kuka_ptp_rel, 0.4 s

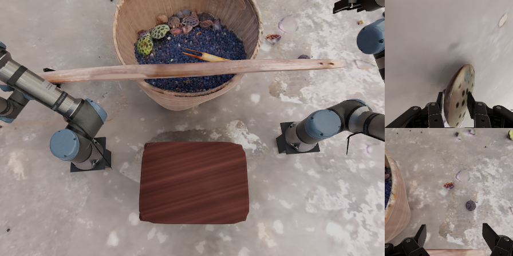R joints -73 -52 -112 -78 82 16, 367 -583 609, 48 1 -88, 0 -100 -2, 88. L joints -32 -139 -115 -26 50 -26, 518 775 40, 48 -45 -75, 86 9 50, 41. Camera -242 24 1282, 29 -2 -96, -8 -100 -1

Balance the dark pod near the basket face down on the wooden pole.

L: PTP_REL {A1 -0.57, A2 7.40, A3 5.79, A4 -29.71, A5 -0.23, A6 8.43}
L: GRIP(1.6)
